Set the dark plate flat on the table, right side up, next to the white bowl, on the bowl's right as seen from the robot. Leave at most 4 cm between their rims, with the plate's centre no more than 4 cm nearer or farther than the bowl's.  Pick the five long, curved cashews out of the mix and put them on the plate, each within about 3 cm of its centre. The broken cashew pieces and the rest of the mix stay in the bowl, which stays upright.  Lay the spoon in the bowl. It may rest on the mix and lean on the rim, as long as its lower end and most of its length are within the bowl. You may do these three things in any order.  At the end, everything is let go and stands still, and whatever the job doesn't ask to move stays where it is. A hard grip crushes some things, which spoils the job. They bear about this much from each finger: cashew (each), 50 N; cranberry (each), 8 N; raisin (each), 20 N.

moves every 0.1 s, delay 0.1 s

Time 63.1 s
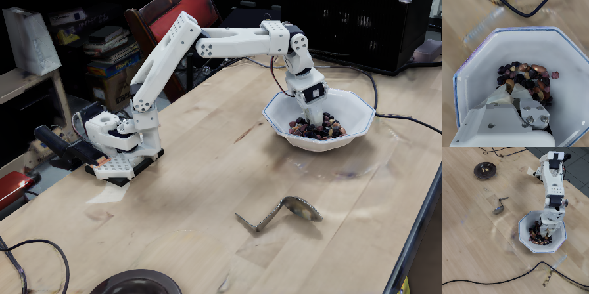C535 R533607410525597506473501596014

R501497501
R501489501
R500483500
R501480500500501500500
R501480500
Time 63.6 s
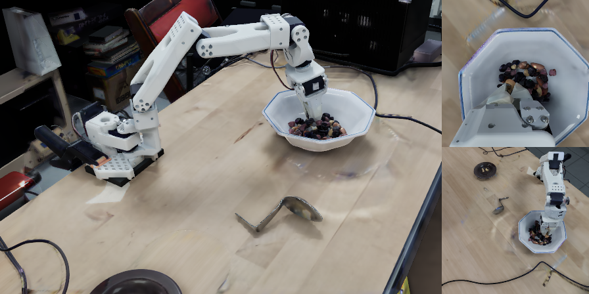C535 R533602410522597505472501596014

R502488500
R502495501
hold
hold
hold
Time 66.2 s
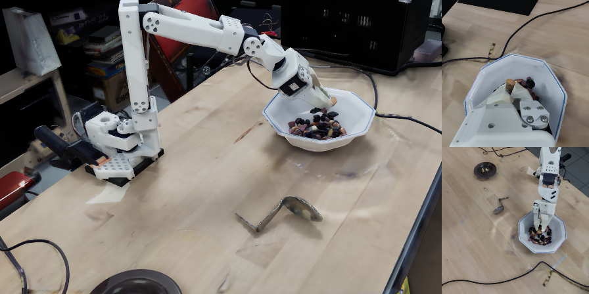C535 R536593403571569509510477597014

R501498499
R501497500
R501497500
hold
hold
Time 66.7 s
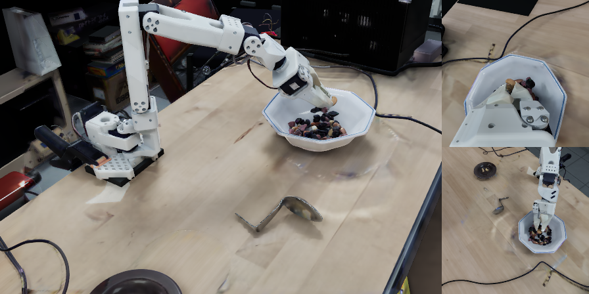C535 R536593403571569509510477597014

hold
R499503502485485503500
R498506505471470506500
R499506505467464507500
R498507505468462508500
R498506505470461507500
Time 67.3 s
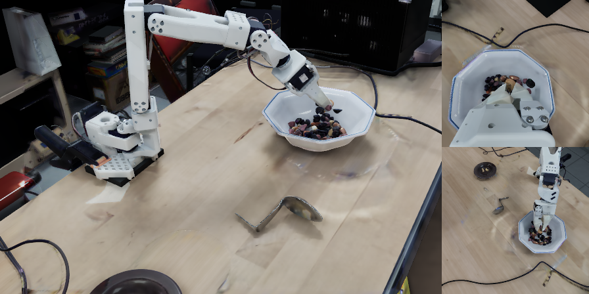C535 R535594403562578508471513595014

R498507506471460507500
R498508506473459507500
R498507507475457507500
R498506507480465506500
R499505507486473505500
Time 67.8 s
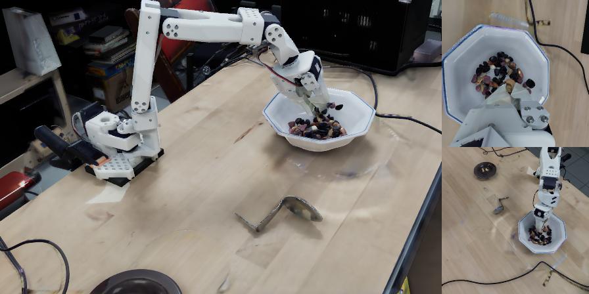C535 R534596404546588506417541538014

R499504505493485503500
R499502504498495501500
R499502503499497501500
R499502503499497501500
R499502504499497501500
R499502504
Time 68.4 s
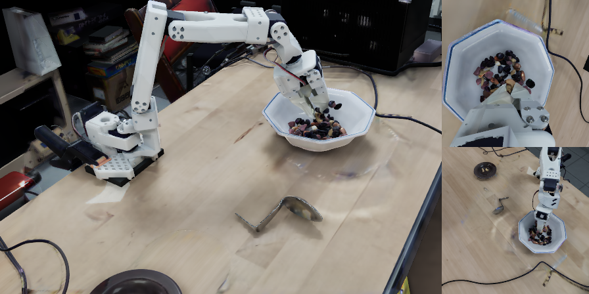C535 R534597405542590506411541520014

R499502502
hold
hold
R500500497508516499500
R499499493516532497500
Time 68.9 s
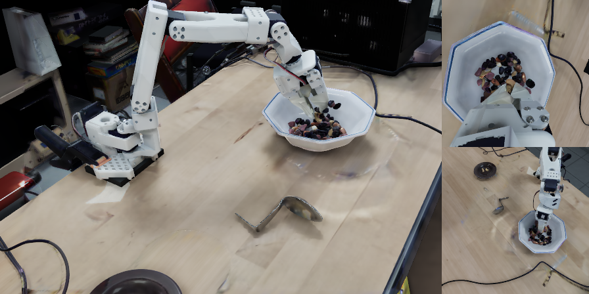C535 R534598405542591506411540522014

R498500493520539496500
R498500494522540496500
R498501493523540497500
R498500493523539497500
R498499492524539497500
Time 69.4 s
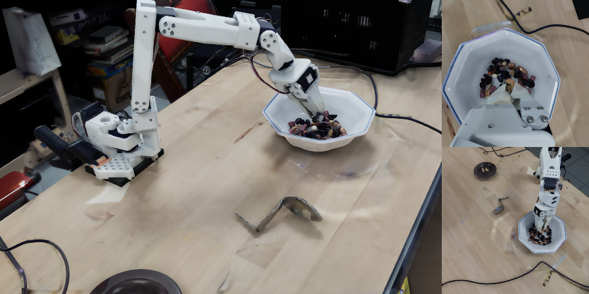C535 R533598404550586507450522584014

R498500492525539497500
R498500492526539496500
R498500492527539496500
R498500492527537496500
R498500492526536497500
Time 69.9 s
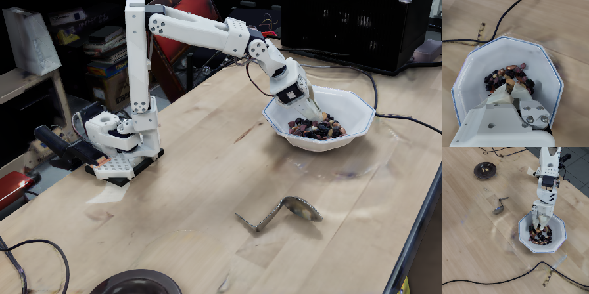C535 R532599402561579507524474594014

R498500493521528497500
R499500494516522497506
R500499495509513498500
R500498496503505499506
R500498497501502499500
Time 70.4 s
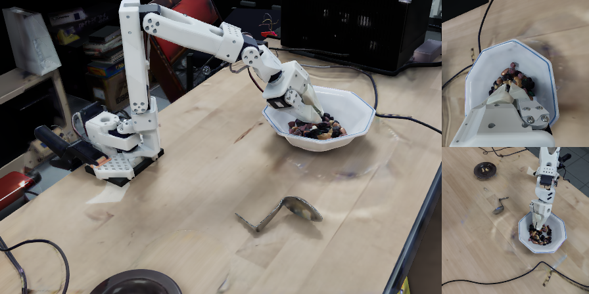C535 R531599400564577506548454574008

R500498497501502499506
R500499497
R500499497501502499506
R500500497
hold
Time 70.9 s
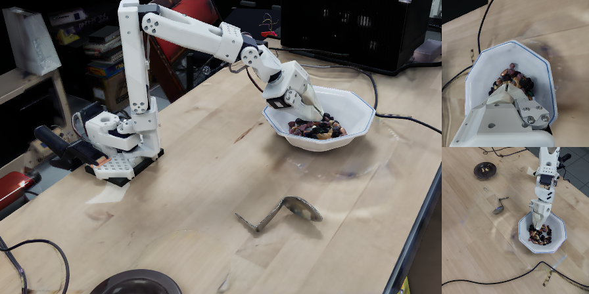C535 R531599400564577505549454574005

hold
hold
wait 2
R499504498499500501514
R499508497498500501514
R496504496498500501511
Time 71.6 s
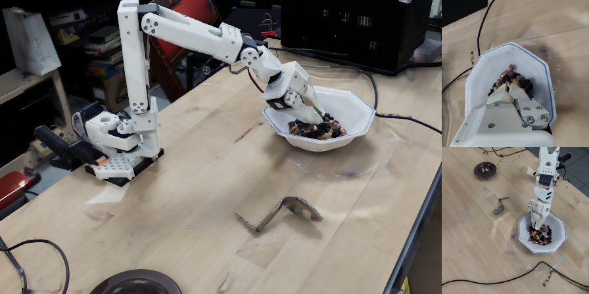C535 R532599399565576505549453573012

R493499497
R493497498
R500500500500500500500
R500500500
hold
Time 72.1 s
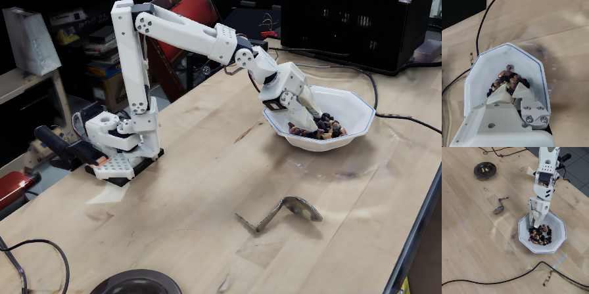C535 R530598398566575504550452572018

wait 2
R497497509494489513500
R493494518488479526500
R494494524487472529495
R493499524488469531495
R495508519490474525493
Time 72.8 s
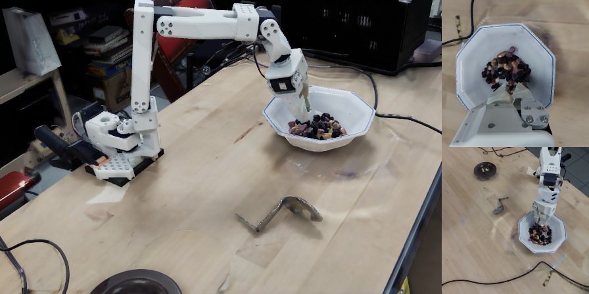C535 R527598403532595505540482590016

R496514517493478521495
R497518512496486512500
R500517507499492504500
R499511504499495502500
R498506503499497502500
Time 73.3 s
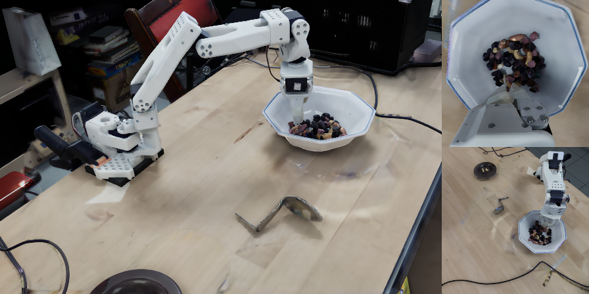C535 R525604408505600501519498598009

R499502503
R499502503
R499502503
R499502503
R500501502
hold
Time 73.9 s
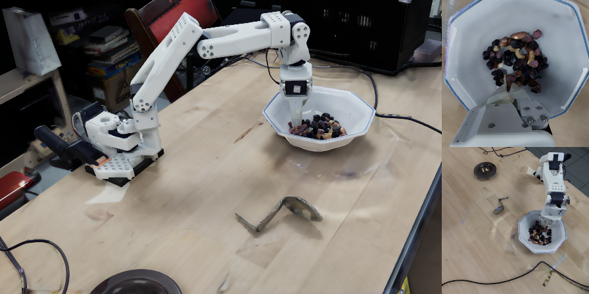C535 R525605409504600501518498598009

hold
hold
R501505499500501500500
R501510497500503500500
R502509497500490499500
R500505497499477500500
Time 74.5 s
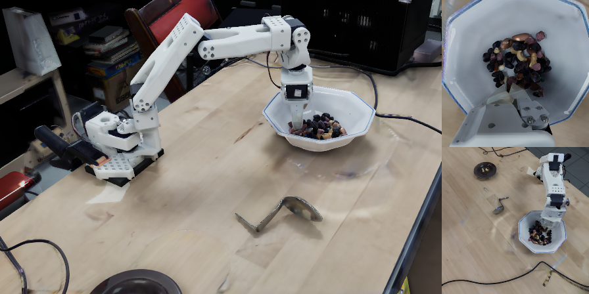C535 R526607409506600502510498599009

R500503498500509501500
R499502499503547501500
R500502501501508500505
R500501502497458500505
R499503501499493501500
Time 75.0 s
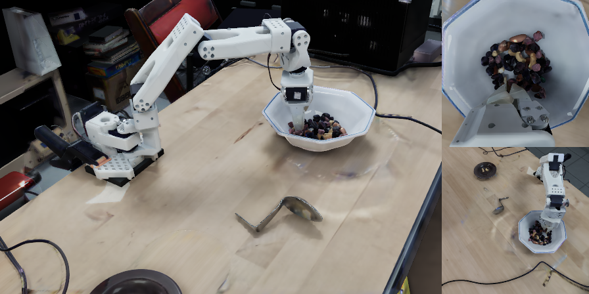C535 R526608409507600502513497599011

R498504501503543501500
R499504501500508501500
R499503500497458501500
R497504499499494502500
R495505500502543503500
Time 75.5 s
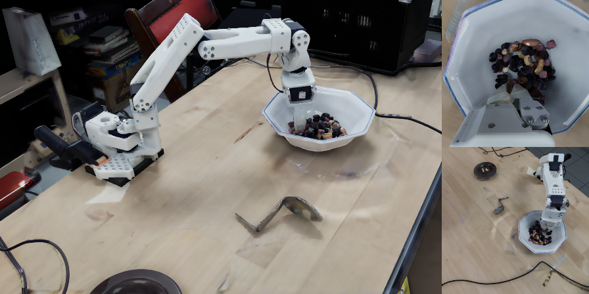C535 R526608409507600502506498600013

R497503500501520502500
R499502499498483501500
R498502499498484501500
R498502499499497502500
R498503500
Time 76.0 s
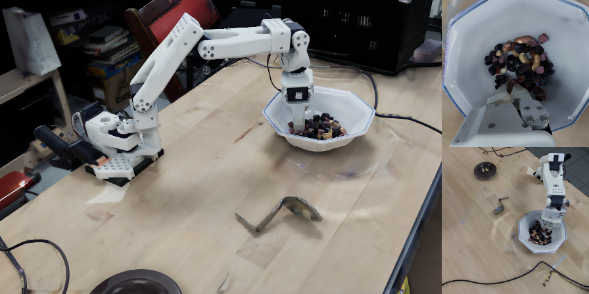C535 R526608410508600502517497599013

R498503500
R497503499
R498503499
R499502499
R498502500
R499502500
R499502499
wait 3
R499501500499488500500
R499502500499476500500
R497502500500509501500
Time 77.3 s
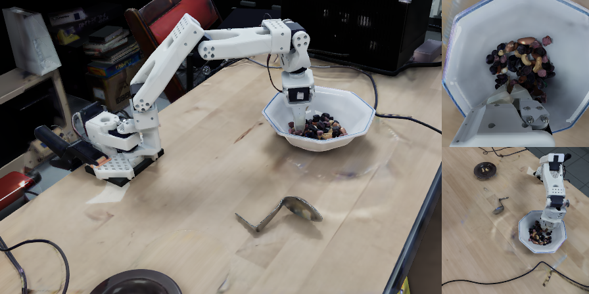C535 R526608410507600502500498600013

R496502500503545501500
R498502500500507500500
R499502499497458500500
R498503499498481501500
R496503499501518503500
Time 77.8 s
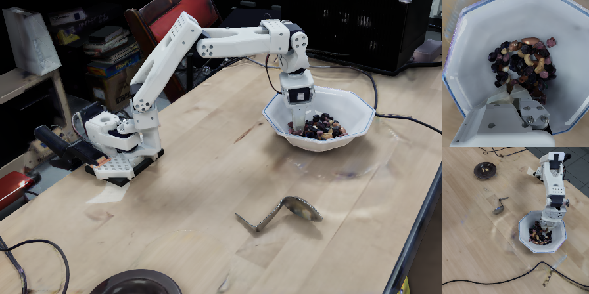C535 R526608410508600502503498600013

R497502500500517502500
R499502500500504501500
R499502499
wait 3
R499501500500501501495
R499501500500501501495
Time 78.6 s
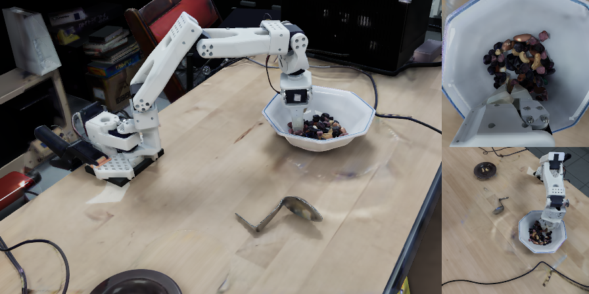C535 R526609410508600502517497599013

hold
hold
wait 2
R500500500500500500495
R500500500500500500495
R500500500500500500495
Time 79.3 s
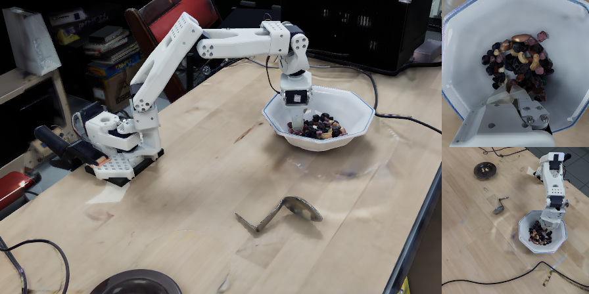C535 R526609409507600502518497598010

R500500500500500500506
hold
R501498501
R503496501
R504485502500499498500
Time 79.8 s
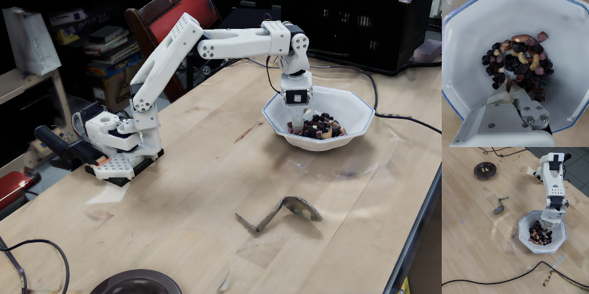C535 R526609409506600502518497598010

R505473501501500495500
R505468501502500492500
R508467502503500489506
R507475502502500490500
R507484501502500492506
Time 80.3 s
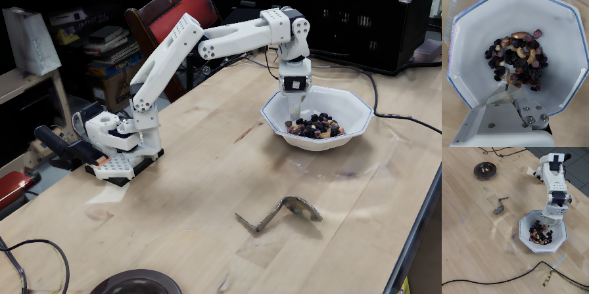C535 R524603409504600501517498598004

R506488501502500493500
R506489501502500494506
R505488500501500494500
R506488501502500494506
R504492501501500495500
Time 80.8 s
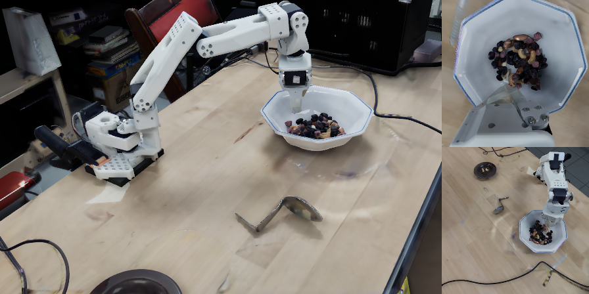C535 R525601410507600502517497598000

R502496500
R501498500
hold
hold
R499508499501505499514
R499516499502510497514
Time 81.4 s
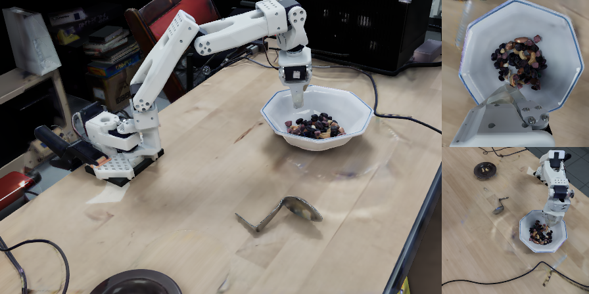C535 R526600410511599503518495598002

R495519499502509498511
R495518500502506498500
R496516500501503500500
R496514500500501502500
R498509500498490501500
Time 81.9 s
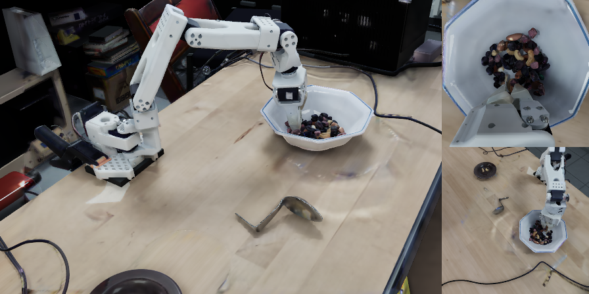C535 R525607410516599504528492596014

R499505500496479501500
R500504501501505501500
R500503502506537501500
R499504500501506501500
R498506499494464501500
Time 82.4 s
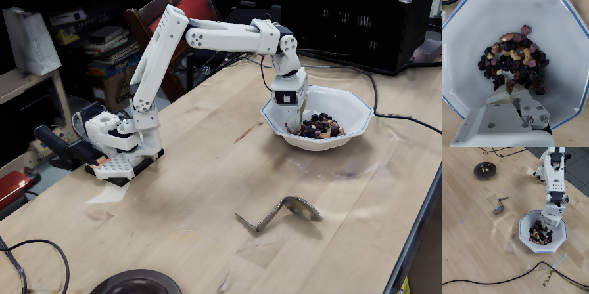C535 R525609410516599504534490593014

R500505497499494501500
R501504496506536501500
R500505496501507501500
R498506496494466501500
R497505497498495502500
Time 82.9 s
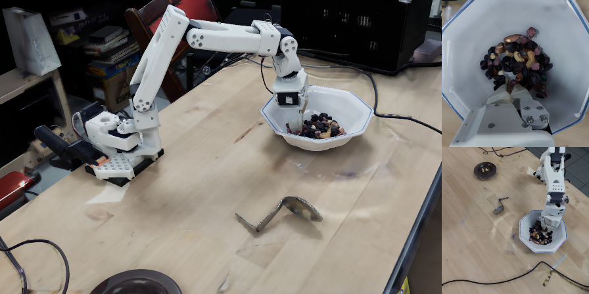C535 R526609410517598505525491596014

R496504497505536504500
R495505497502517504500
R496506496497485503500
R496506496497486503500
R496505497499497504500
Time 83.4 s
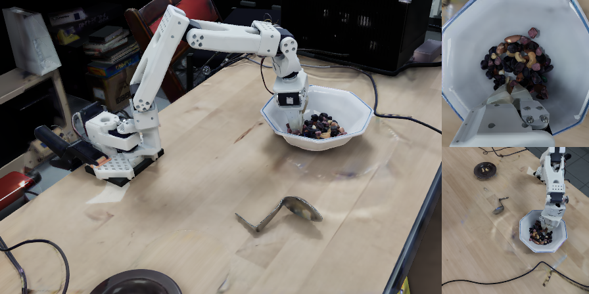C535 R526609410517598505529491595014

R496505496499500504500
R496505497499500503500
R496505497499500503500
R496505496499500503500
R496505497
